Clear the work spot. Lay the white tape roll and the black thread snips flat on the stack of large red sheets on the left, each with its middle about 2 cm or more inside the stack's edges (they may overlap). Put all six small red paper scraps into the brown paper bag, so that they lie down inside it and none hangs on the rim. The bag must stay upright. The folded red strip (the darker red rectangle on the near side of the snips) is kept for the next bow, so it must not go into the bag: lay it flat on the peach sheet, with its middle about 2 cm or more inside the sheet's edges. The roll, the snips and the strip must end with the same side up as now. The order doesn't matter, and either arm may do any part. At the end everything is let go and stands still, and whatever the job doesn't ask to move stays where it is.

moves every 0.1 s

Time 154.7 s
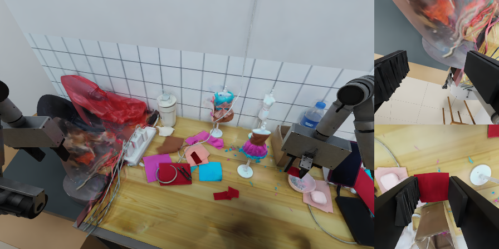C543 R594634334496600498418498557036e629607298 L393624341500600508600500499072e385610303 E500543

R514492558502542500500e491486521
R520491563502548500500e489483524
R525491559500549499500e488481524
R526493551499546499500e488480523
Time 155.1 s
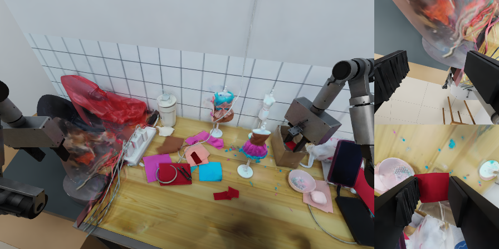C543 R604630359498600501477498597036e625600307 L393624341500600508600500499072e385610303 E500543

R524495540499539499500e490482519
R519497527498529498500e492485514
R512499515499517499500e495491509
R504499505500506500500e498497503
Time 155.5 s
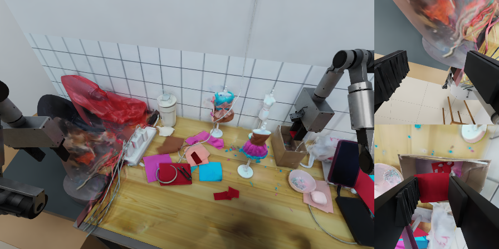C543 R611629369500600500514500599036e622594313 L393624341500600508600500499072e385610303 E500543

hold
hold
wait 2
R500515502e499506496
R500548505e499519485
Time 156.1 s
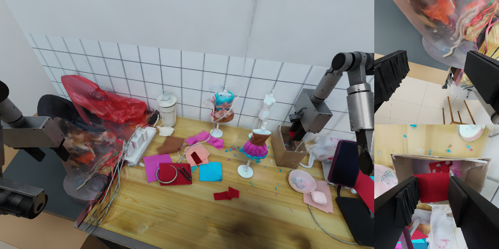C543 R612635371500600502516498599036e622596311 L393624341500600508600500499072e385610303 E500543

R501572501e499527477
R502560495e500522480
R502527494e500510491
R501505498
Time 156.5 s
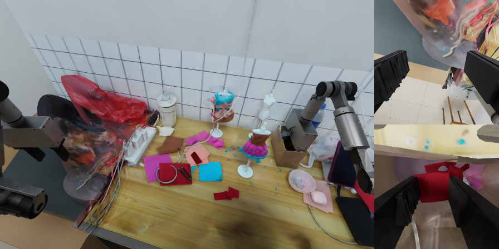C543 R612654370500600500516500599036e622604305 L393624341500600508600500499072e385610303 E500543

hold
hold
hold
R499500500500500500514
R498500501500500500510
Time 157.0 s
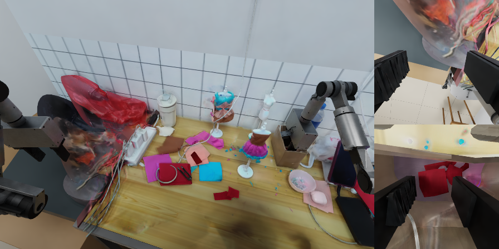C543 R612654370500600500516500599047e622603305 L393624341500600508600500499072e385610303 E500543

R499476500
R500451500
R499445498
R498446493
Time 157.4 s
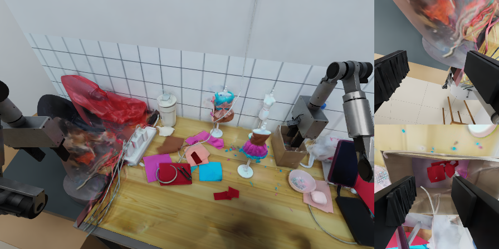C543 R612638369500600500515500599047e622598310 L393624341500600508600500499072e385610303 E500543

R497455477
R495464463
R497483478
R499497496
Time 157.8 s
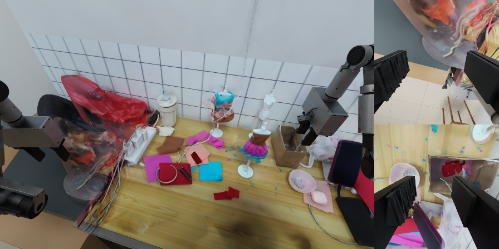C543 R610622358500600501515500599047e623597310 L393624341500600508600500499072e385610303 E500543

hold
hold
R497502498e500502498
R487507490501497499500e501508493
R474515477502493498500e503515486
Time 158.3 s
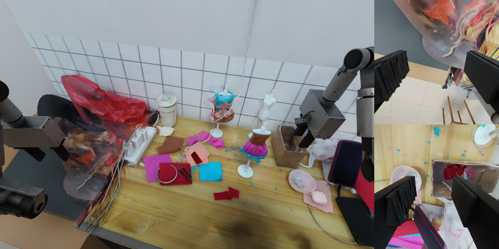C543 R607623357500600502514498599047e624598309 L393624341500600508600500499072e385610303 E500543

R464522462502490498500e504521480
R460527446499488499500e504523476
R460530432497486499500e505523473
R465530424495484500500e506521473
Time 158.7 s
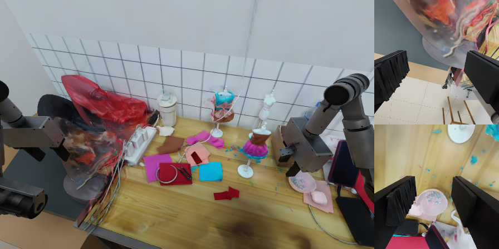C543 R588636331501600501494499600047e625608298 L393624341500600508600500499072e385610303 E500543

R473525424493485500500e505518475
R483518436494489500500e504513480
R492510461496493500500e503508487
R498504485498497500500e501503495
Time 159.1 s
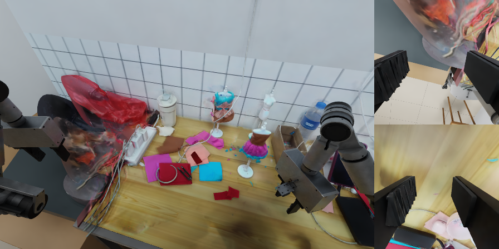C543 R581643308502600493479507598046e627613291 L393624341500600508600500499072e385610303 E500543

R499501497
hold
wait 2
R493502502e497500502
R475508509499503502500e486500508
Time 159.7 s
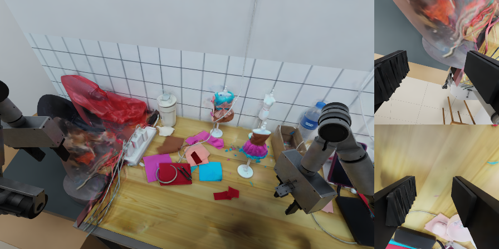C543 R578644309501600493480507598046e625613292 L393624341500600508600500499072e385610303 E500543

R454516515499505503500e475500513
R439522519500506502500e465498518
R433525521501507501500e460495521
R436526521503507499500e460492520
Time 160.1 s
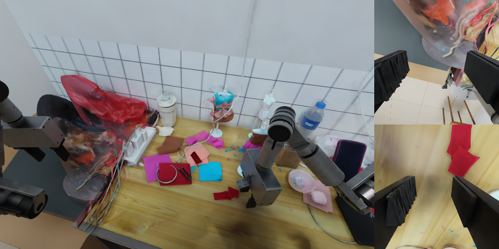C543 R552654318497600494491506599046e611612299 L393624341500600508600500499072e385610303 E500543

R446524520505506498500e463491517
R460519517506504498500e471492513
R477512511504503498500e482494508
R492504504e493497503
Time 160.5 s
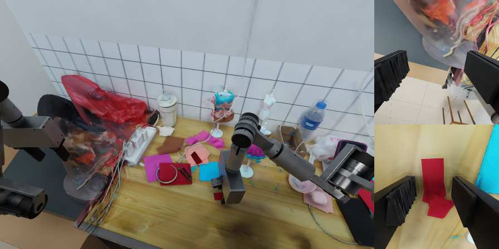C543 R537661324499600500497500600046e600609304 L393624341500600508600500499072e385610303 E500543

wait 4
R500501500
R500502499
R500502500
R500503500
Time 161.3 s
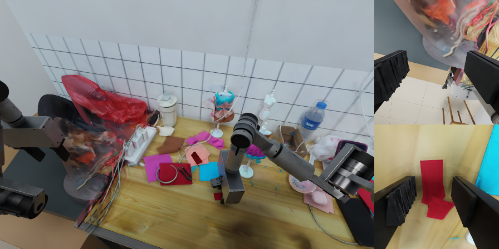C543 R537661325500600501497499600046e600609304 L393624341500600508600500499072e385610303 E500543

R499503499e495507491
R499502499e494508490
R499502498
R500503500
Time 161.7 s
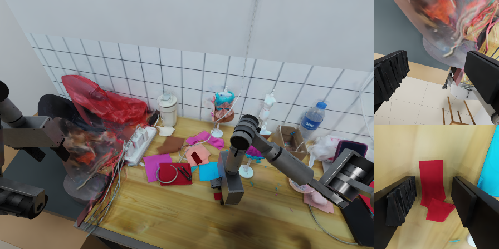C543 R537663325500600501498499600046e599612301 L393624341500600508600500499072e385610303 E500543

R500503500
hold
R500502500e496505493
R500503500e496506492
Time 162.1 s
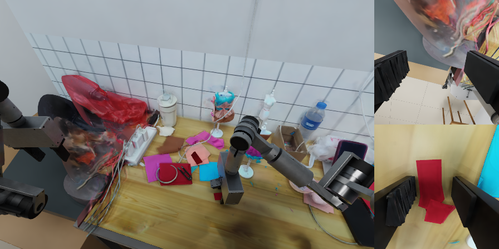C543 R537663325500600501498499600046e598612300 L393624341500600508600500499072e385610303 E500543

R499502499
R500500500
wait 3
R500501500
R500502500
R500501500500500500495
R500500500500500500495
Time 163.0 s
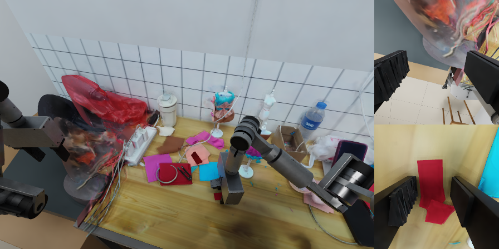C543 R537663325499600501497499600043e598613299 L393624341500600508600500499072e385610303 E500543

R500501500500500500494
R500501500500500500495
R500500500500500500494
R500500500500500500495
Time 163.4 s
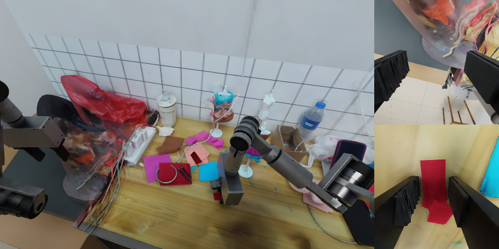C543 R536664324499600500497500600037e598613299 L393624341500600508600500499072e385610303 E500543

R500501500500500500494
R500501501500500500495
R501501501500500500494
R500499500500500500495
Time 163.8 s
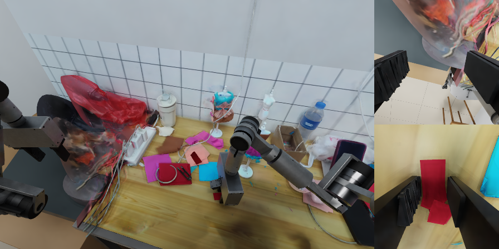C543 R536664324499600500498500600034e597613299 L393624341500600508600500499072e385610303 E500543

R500500500500500500495
R491493498500500500507
R481485495
R503474490
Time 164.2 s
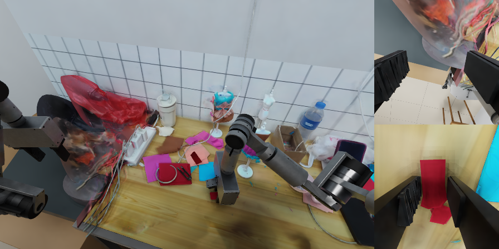C543 R533659323499600500497500600034e595612300 L393624341500600508600500499072e385610303 E500543

R530466486e514504496
R540467485e520506494
R541469483
R543470484
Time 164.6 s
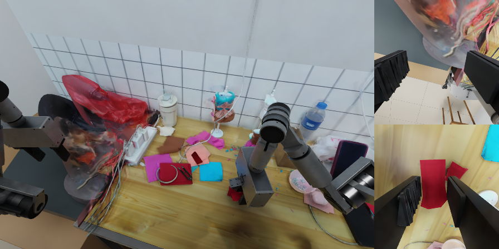C543 R548646316500600500497500600034e602613299 L393624341500600508600500499072e385610303 E500543

R543469484
R523483492
R504497499
hold
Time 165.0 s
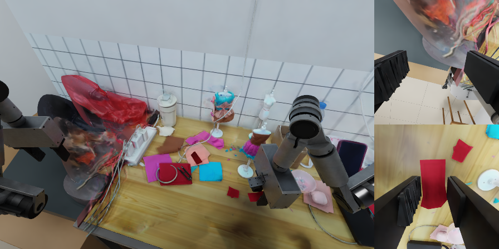C543 R559638312500600500498500600034e609612299 L393624341500600508600500499072e385610303 E500543

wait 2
R516500509498508500500e513498501
R553496527495524500500e544492501
R580489537494535500500e564485499
R567488528496528500500e552485497
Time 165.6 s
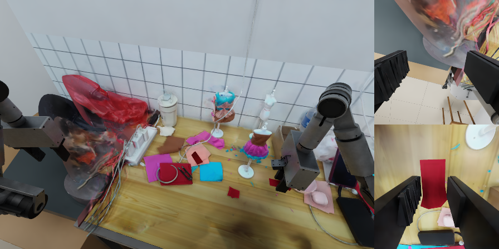C543 R582635322498600495533506594034e624609298 L393624341500600508600500499072e385610303 E500543

R529494511498512500500e522493498
R506499502
hold
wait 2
R501499507501501500500e499499502
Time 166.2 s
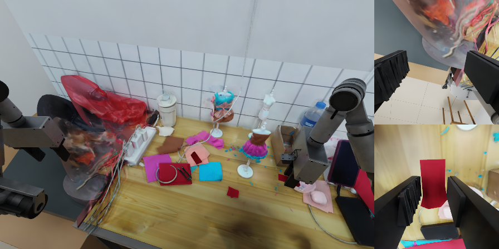C543 R587634324497600493539507592034e629607298 L393624341500600508600500499072e385610303 E500543

R504496526502507501500e498495507
R510493548504514501500e496491513
R519491563505517500500e494487517
R527490568504519500500e493484520
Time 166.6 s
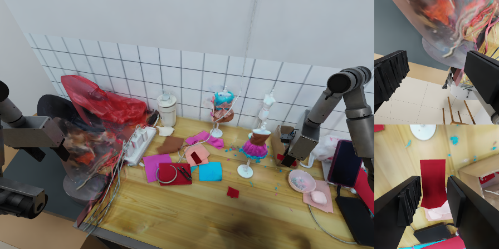C543 R594632346496600500558502582034e627603303 L393624341500600508600500499072e385610303 E500543

R535491564502520499500e493482521
R538493554501517498500e494481519
R536496541500514498500e494483516
R529498527498510498500e495487512
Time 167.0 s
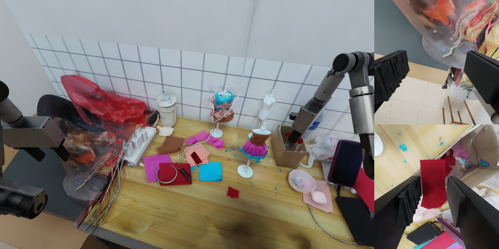C543 R610630367500600501576500565034e625596311 L393624341500600508600500499072e385610303 E500543

R516499514499505499500e497491508
R505499505e499497502
hold
hold
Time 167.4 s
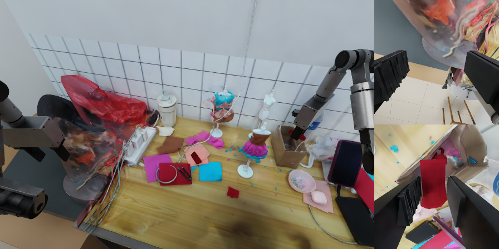C543 R613629369500600501578500563034e624595312 L393624341500600508600500499072e385610303 E500543

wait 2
R500515503e499505496
R501549506e498517487
R502572503e498525479
R502560497e499520482
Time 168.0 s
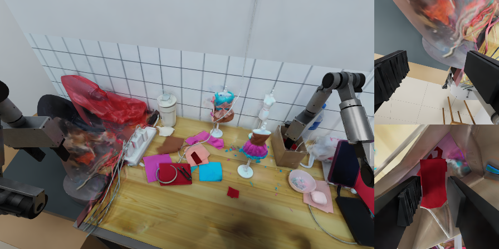C543 R614650371500600501578499563034e623601307 L393624341500600508600500499072e385610303 E500543

R501526496e500508492
R500505498
hold
hold
hold
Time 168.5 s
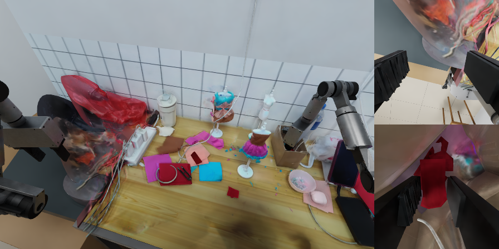C543 R614654371500600501578500563034e623603305 L393624341500600508600500499072e385610303 E500543

R500500501499500500514
R500500501499500500510
R500475501
R500451500
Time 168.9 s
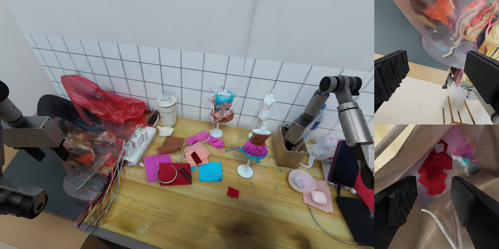C543 R614647370500600499577500563044e624601307 L393624341500600508600500499072e385610303 E500543

R499445498
R499446493
R497455477500500500509
R494464463501500500509
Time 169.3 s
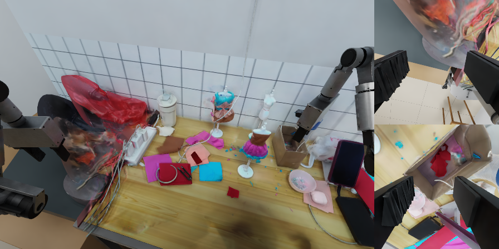C543 R612625363500600500578500563052e625595311 L393624341500600508600500499072e385610303 E500543

R497483478
R500497497
hold
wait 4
R496502497500498500500e500502499
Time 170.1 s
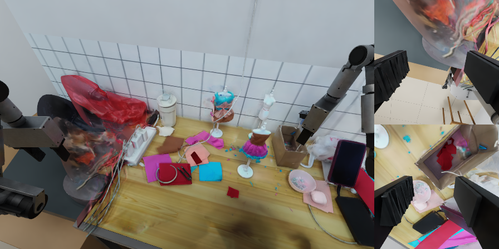C543 R611622359500600500577500564053e626597310 L393624341500600508600500499072e385610303 E500543

R484507489501493499500e499508494
R470515477501487498500e499516488
R459522461501481498500e499521482
R454527445499476499500e499525477
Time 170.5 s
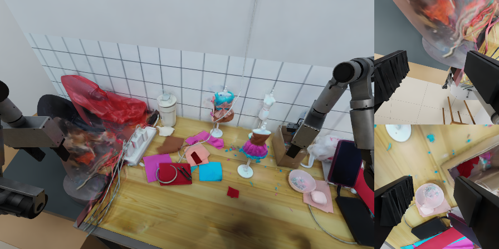C543 R599628350501600503564497576053e625602305 L393624341500600508600500499072e385610303 E500543

R454529432497473500500e499525474
R459528424495473501500e500523473
R469523424494475501500e500519475
R480517436495480501500e500515480
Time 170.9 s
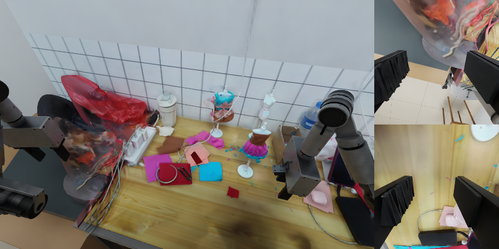C543 R580640315500600496526504596053e625612294 L393624341500600508600500499072e385610303 E500543

R490510461496488501500e500509488
R498503486498496500500e500503496
R500501498
R500500500
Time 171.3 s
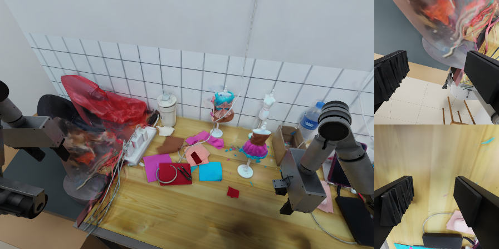C543 R578642308500600493519507598053e624614292 L393624341500600508600500499072e385610303 E500543

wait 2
R491504504500502500500e497500502
R471513513500507501500e488499509
R451524523501513502500e479497516
R443532530502517500500e474494521
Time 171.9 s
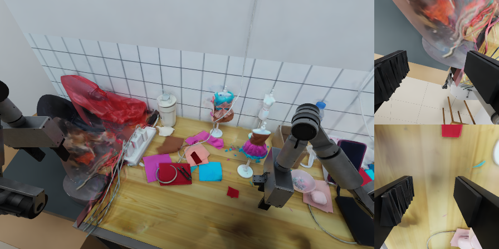C543 R563650316497600495534506594053e619613296 L393624341500600508600500499072e385610303 E500543

R447536532503517498500e472491522
R459532530505514497500e476491519
R477520520504509498500e485493512
R492507508502503499500e494497505
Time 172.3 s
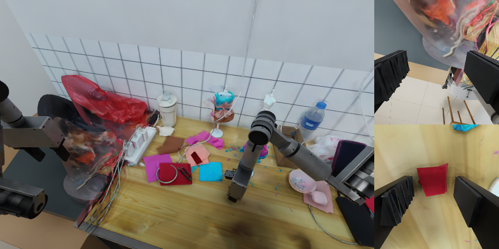C543 R548661327499600500551500586053e610610303 L393624341500600508600500499072e385610303 E500543

R499501501
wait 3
R500501500
R500502500500499500500
R500502499500498500500
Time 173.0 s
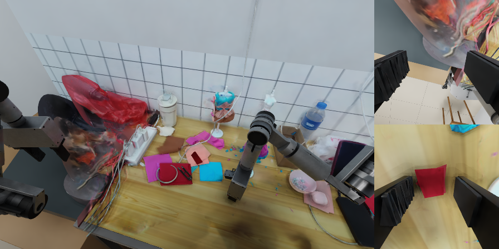C543 R548661327500600501550499586053e610610303 L393624341500600508600500499072e385610303 E500543

R499502499
R499503499499499500500
R499503499499498500500e496506494
R500502499e496506492
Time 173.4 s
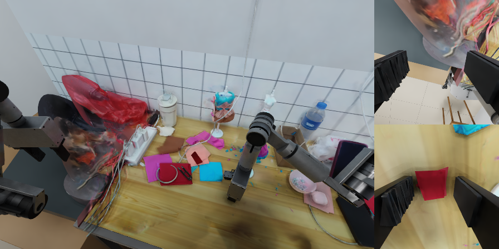C543 R548662327500600501548500588053e609611302 L393624341500600508600500499072e385610303 E500543

R499502498
R499503500
R500503500
hold
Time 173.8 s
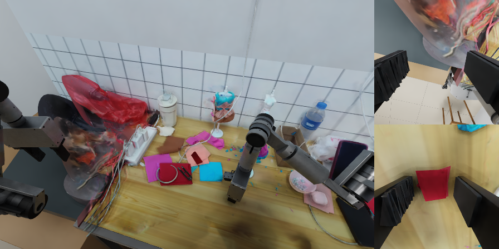C543 R548663327500600500548500588053e609612301 L393624341500600508600500499072e385610303 E500543

R500502500
R500502500
R500502500e497505494
R500502500e497505493
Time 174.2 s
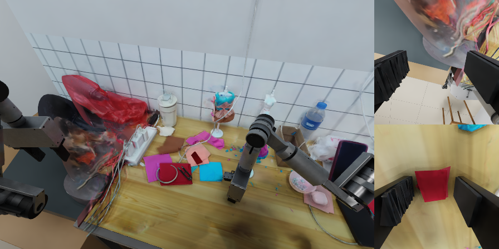C543 R548664327500600500548500588053e608612300 L393624341500600508600500499072e385610303 E500543

R500500500
R500500500
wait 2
R500501500
R500502500
R500502500500500500495
R500501500500500500495
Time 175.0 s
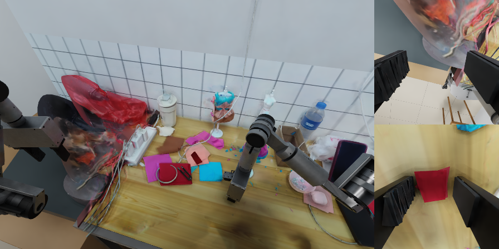C543 R548664327499600500548500588050e608613299 L393624341500600508600500499072e385610303 E500543

R501502499500500500494
R500500499500500500494
R500500499500500500494
R501501500500500500494
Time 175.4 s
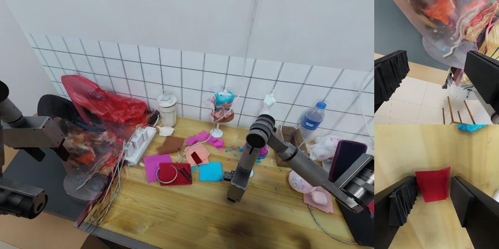C543 R547664327499600501548500588043e608613299 L393624341500600508600500499072e385610303 E500543

R501501500500500500494
R500501500500500500494
R500501500500500499494
R500501499500500499494
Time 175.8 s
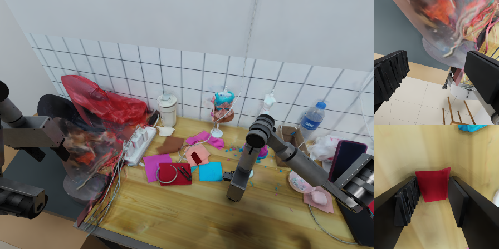C543 R547664327500600501548500588037e608613299 L393624341500600508600500499072e385610303 E500543

R500501500500500500494
R500501500500500500495
R501501500500500500495
R501490496499500500507
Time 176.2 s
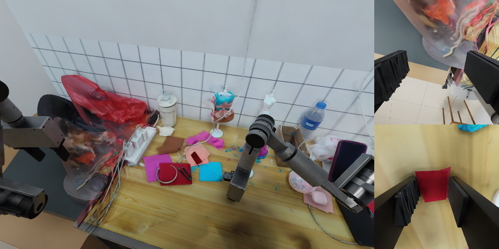C543 R548663326500600500548500588037e608613299 L393624341500600508600500499072e385610303 E500543

R502480493
R513472484
R525466474
R536467480
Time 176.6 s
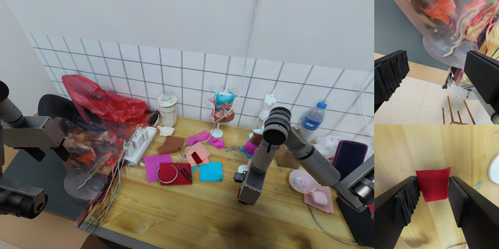C543 R555650318500600500548500588037e612612300 L393624341500600508600500499072e385610303 E500543

R544469489
R546470498
R546470504
R546469505
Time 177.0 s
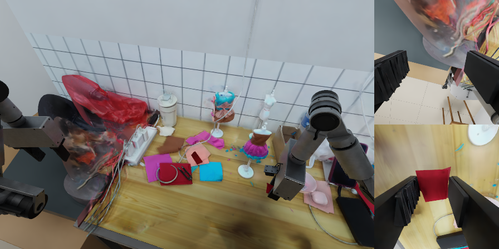C543 R575637316500600500548500588037e625607300 L393624341500600508600500499072e385610303 E500543

R546469505
R546469505
R546469505
R526483503e526484500
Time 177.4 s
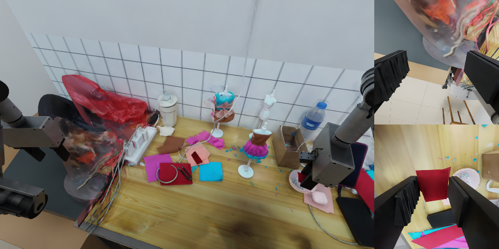C543 R593624318500600500548500588037e637601300 L393624341500600508600500499072e385610303 E500543

R506497501e512492500
R502501500
hold
hold
R499500503e501500500
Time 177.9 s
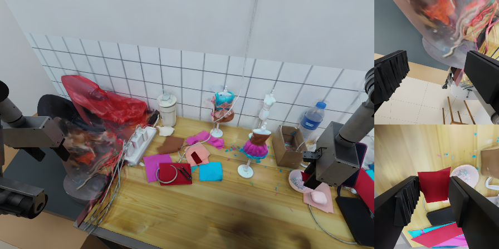C543 R595623318500600500548500588037e640598301 L393624341500600508600500499072e385610303 E500543

R498500511500499501500e500498502
R497500521500498502500e500497504
R498499530500498503500e499495506
R500500538500498503500e498493508
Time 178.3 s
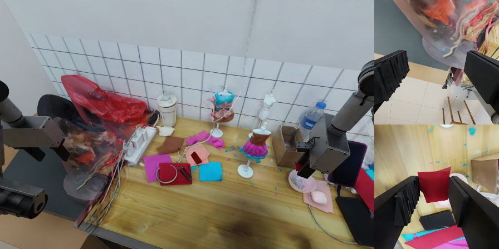C543 R594623329496600500545502589037e640597303 L393624341500600508600500499072e385610303 E500543

R503501544e497491510
R507503547500498501500e497490511
R511504549501497501500e497490510
R516506548501497500500e497490510
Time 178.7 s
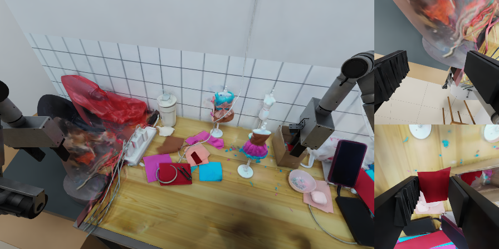C543 R598625350495600501541502591037e638592307 L393624341500600508600500499072e385610303 E500543

R520507544501497499500e497489510
R523507538500498498500e498490509
R524507532500498497500e498490509
R521506525500497497500e498492507
